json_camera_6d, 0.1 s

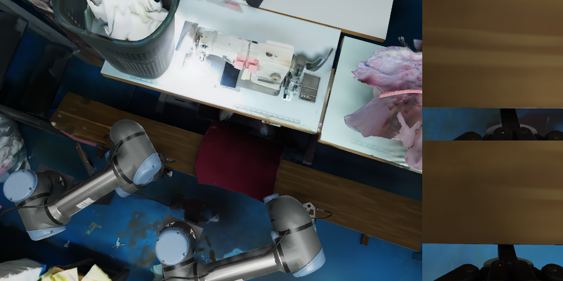R 467 388 1696, 19 1 98, 95 24 -19, 0. L -238 158 1744, 20 1 98, 95 24 -19, 0. Camera 2155, 0 -20 -98
{"right": {"position": [0.467, 0.388, 1.696], "rotation": [0.241, -0.970, -0.035, 0.952, 0.243, -0.186], "gripper": 0.000}, "left": {"position": [-0.238, 0.158, 1.744], "rotation": [0.235, -0.971, -0.038, 0.952, 0.237, -0.194], "gripper": 0.000}}

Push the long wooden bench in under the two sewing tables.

{"right": {"position": [0.466, 0.394, 1.694], "rotation": [0.235, -0.971, -0.043, 0.952, 0.239, -0.189], "gripper": 0.000}, "left": {"position": [-0.242, 0.166, 1.744], "rotation": [0.235, -0.971, -0.038, 0.952, 0.238, -0.190], "gripper": 0.000}}
